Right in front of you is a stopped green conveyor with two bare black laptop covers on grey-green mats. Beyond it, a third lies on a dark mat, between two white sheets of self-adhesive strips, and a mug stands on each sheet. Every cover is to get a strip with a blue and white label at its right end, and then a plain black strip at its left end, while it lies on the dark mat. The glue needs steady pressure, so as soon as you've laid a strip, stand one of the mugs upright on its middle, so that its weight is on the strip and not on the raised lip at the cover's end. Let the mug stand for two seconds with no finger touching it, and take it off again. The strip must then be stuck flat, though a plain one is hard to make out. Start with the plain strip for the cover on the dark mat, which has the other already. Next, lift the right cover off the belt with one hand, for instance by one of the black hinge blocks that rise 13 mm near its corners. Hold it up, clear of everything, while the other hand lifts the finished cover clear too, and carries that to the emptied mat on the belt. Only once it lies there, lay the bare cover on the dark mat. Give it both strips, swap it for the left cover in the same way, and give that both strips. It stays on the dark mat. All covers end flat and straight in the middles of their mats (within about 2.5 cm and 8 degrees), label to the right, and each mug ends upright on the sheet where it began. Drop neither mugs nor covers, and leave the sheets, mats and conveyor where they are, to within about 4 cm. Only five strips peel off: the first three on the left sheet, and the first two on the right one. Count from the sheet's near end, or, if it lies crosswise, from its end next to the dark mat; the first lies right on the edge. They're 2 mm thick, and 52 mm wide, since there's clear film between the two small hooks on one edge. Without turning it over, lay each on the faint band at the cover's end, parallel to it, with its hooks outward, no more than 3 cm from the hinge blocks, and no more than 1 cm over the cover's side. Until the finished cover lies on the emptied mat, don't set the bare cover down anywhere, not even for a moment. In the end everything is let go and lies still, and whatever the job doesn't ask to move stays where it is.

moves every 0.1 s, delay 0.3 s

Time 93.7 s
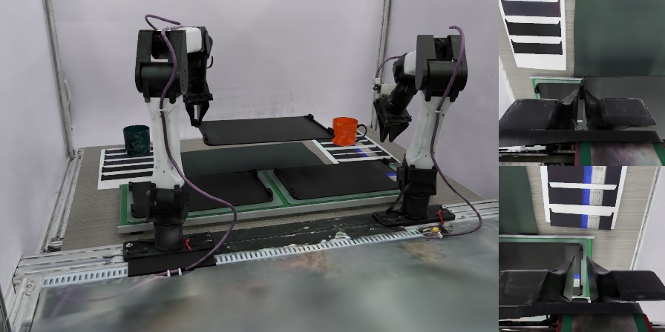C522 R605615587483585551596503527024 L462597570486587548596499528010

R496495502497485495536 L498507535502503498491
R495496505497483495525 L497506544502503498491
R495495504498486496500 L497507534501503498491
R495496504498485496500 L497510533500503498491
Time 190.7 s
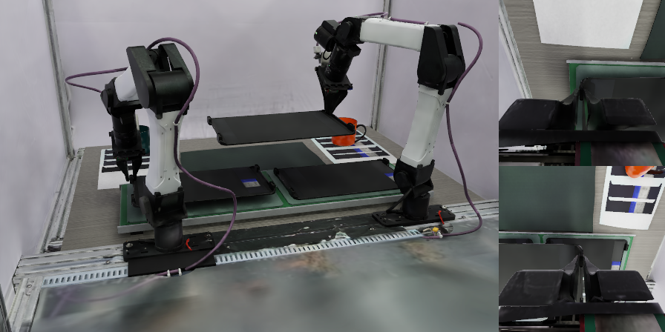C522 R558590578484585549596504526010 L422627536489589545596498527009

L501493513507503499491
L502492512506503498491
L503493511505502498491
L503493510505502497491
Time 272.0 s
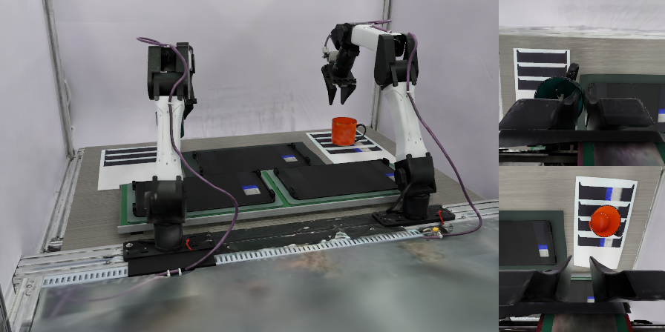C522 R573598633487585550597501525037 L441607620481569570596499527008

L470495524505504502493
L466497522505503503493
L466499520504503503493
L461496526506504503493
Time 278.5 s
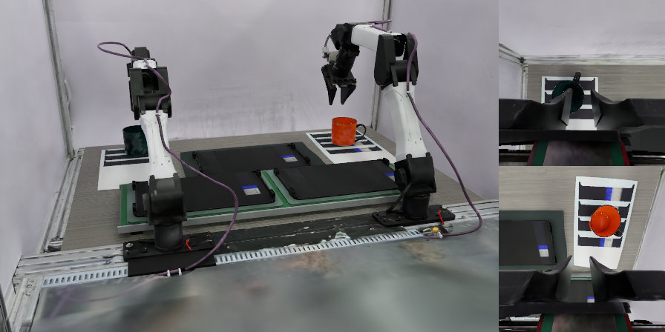C522 R573598633487585550597501525037 L413602629480561576597500525038

L518513473495501499500
L513518486496501500500
L510517491497500500500
L509513492
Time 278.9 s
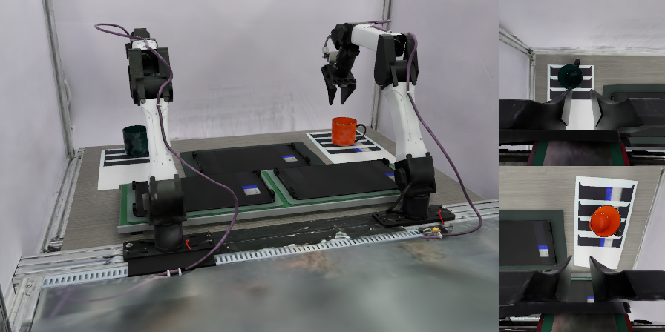C522 R573598633487585550597501525037 L417595617481564574597499525038

L508511489
L508506490
L507505491
L507506492
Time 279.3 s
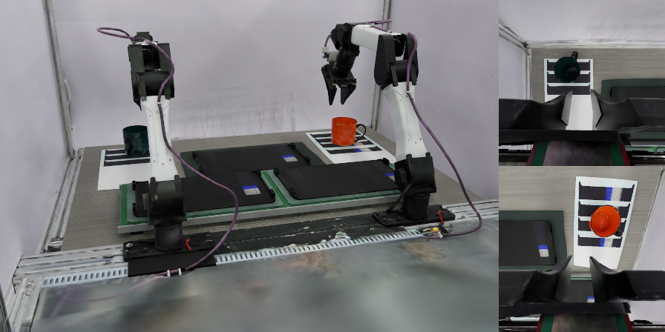C522 R573598633487585550597501525037 L420598614482566573597499525038

L507510491
L507512492
L506513494497500500500
L505512497
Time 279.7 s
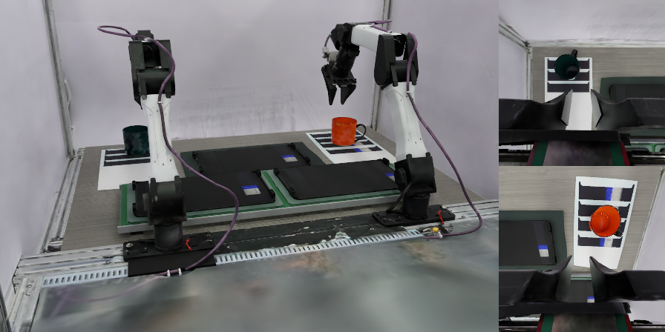C522 R573598633487585550597501525037 L421596611482564574597499525038

L504513498
L503513498497500500500
L503513498497500500500
L504513498497500500500
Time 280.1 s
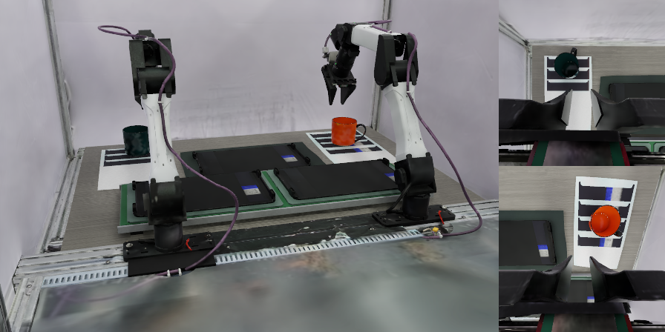C522 R573598633487585550597501525037 L421596610482564574597499525038

L503512498
L503509499
L500504500
L499502501
hold
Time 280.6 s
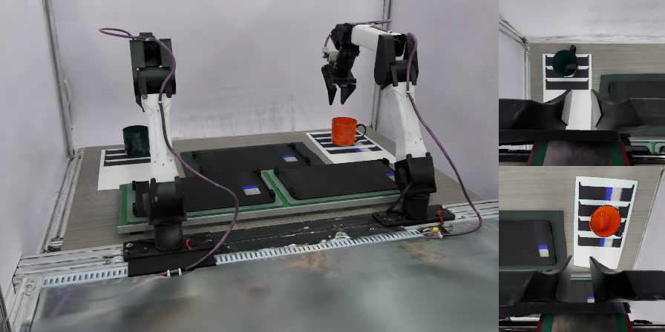C522 R573598633487585550597501525037 L423598610482566573597499525038

hold
hold
hold
hold
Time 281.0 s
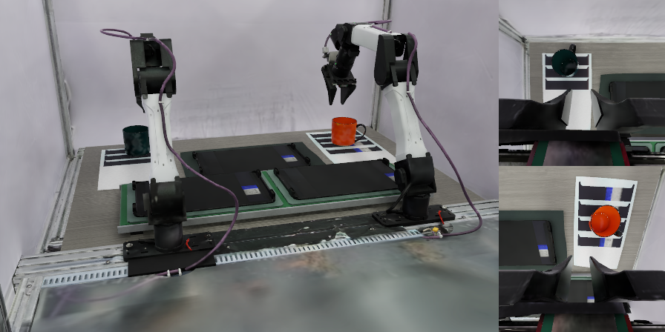C522 R573598633487585550597501525037 L423598610482566573597500525038

hold
hold
hold
hold
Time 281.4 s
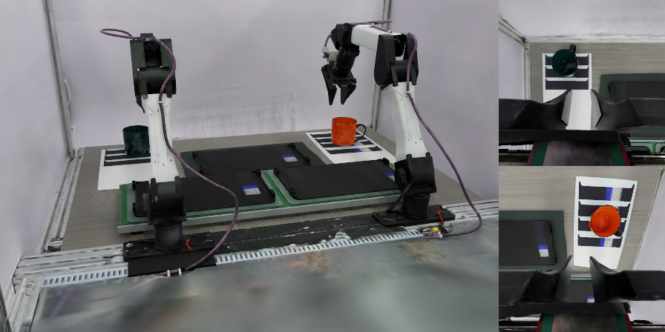C522 R573598633487585550597501525037 L423598610482566573597500525038

hold
hold
hold
hold
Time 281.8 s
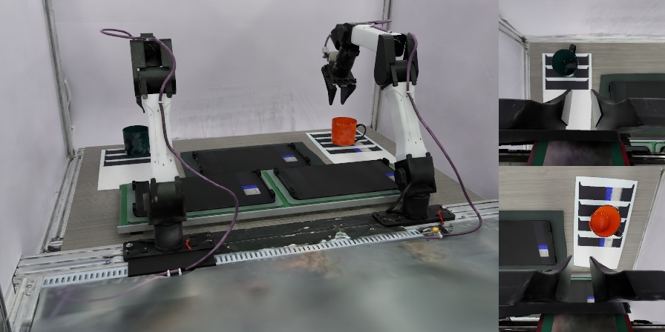C522 R573598633487585550597501525037 L423598610482566573597500525038

hold
hold
hold
hold
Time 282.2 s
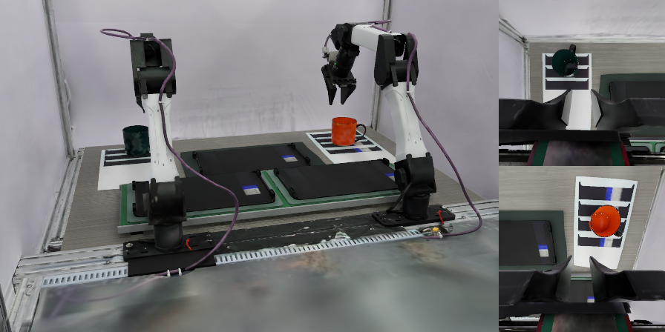C522 R573598633487585550597501525037 L423598610482566573597500525038

done
